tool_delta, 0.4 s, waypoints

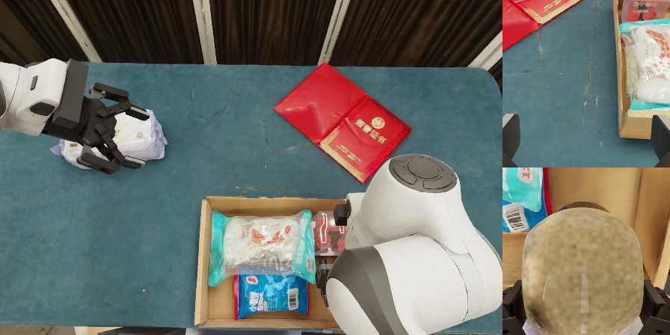R 179 659 13, -2 93 -36, 100 2 -2, 68. L -190 557 262, 71 71 1, 2 0 -100, 85. Camera 849, 0 94 35, 100 0 0

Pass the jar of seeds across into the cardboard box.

R526503568498501499479 L500501501501499500501
